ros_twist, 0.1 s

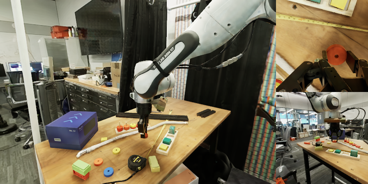R 531 57 68, 0 1 -100, -51 86 1, 36. Camera 115 474 432, 71 -66 -25, -68 -73 -3

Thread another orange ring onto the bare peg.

twist: {linear: {x: 0.255, y: -0.053, z: 0.035}, angular: {x: -0.03, y: 0.01, z: 0.59}}
gripper: {position: 0.000}
